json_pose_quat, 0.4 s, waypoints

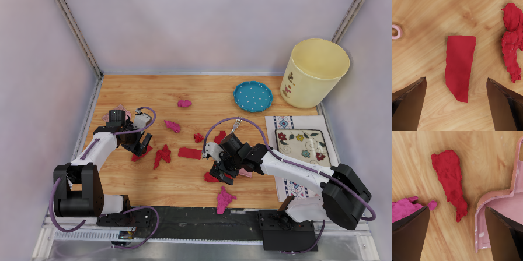R 168 -73 78, 15 50 -85, 96 -30 -1, 72. L 279 283 72, 42 -27 -86, -55 -83 -1, 76. Camera -166 12 966, 51 3 -86, 2 -100 -2
{"right": {"position": [0.168, -0.073, 0.078], "rotation": [0.162, -0.775, -0.571, -0.215], "gripper": 0.072}, "left": {"position": [0.279, 0.283, 0.072], "rotation": [0.069, 0.924, -0.280, 0.251], "gripper": 0.076}}

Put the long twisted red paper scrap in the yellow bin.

{"right": {"position": [0.158, -0.055, 0.076], "rotation": [0.160, -0.744, -0.619, -0.193], "gripper": 0.071}, "left": {"position": [0.273, 0.278, 0.076], "rotation": [0.086, 0.921, -0.301, 0.234], "gripper": 0.074}}
